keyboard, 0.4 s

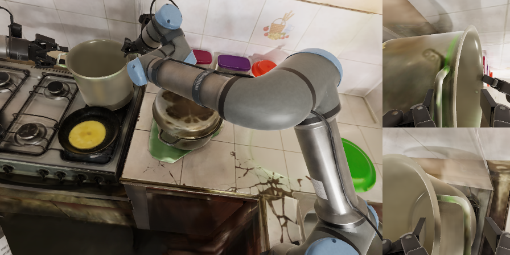R -154 620 759, -46 82 34, 89 42 17, 70. L -408 612 719, 86 36 36, 36 -93 7, 56. Camera 751, 11 81 57, 99 -13 0

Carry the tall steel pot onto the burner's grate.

R> d8 r14 s6 L> a15 r8 s6
